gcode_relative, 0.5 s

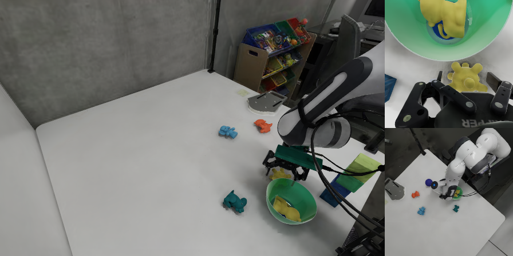R 488 38 19, -15 21 -97, 84 55 -1, 88. Camera 283 534 641, 66 -36 -66, -46 -89 2

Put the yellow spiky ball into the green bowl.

G91 G1 X-0.8 Y-0.7 Z0.0
